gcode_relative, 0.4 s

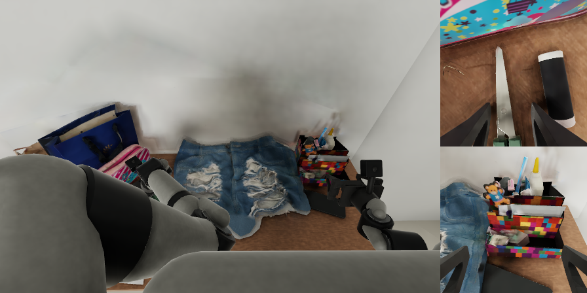R 451 -309 160, 94 1 -34, 1 -100 0, 89. L 508 321 13, 33 34 -88, 71 -70 0, 38. Base. Camera 62 60 687, 70 0 -71, 0 -100 0

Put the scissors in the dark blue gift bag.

T2 G91 G1 X-0.4 Y0.8 Z0.0 A0.1 B0.2 C0.0 S32.5
